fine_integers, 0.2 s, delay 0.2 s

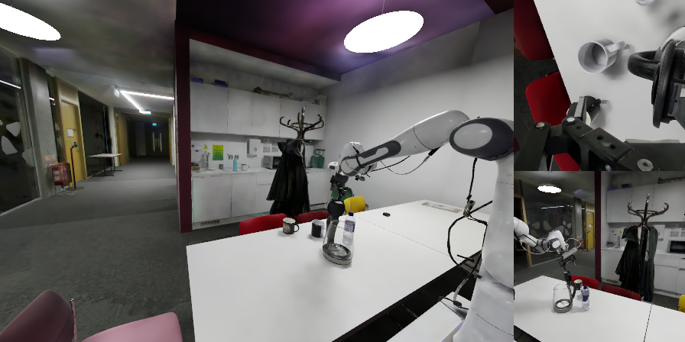R 645 -63 353, 35 -11 -93, -88 31 -37, 87. Camera -82 818 641, 89 -42 -15, -42 -91 4
64536,-6281,35293,-16714,23489,-4392,8733

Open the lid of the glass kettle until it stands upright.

62524,-5751,39911,-16771,23583,-4407,8728
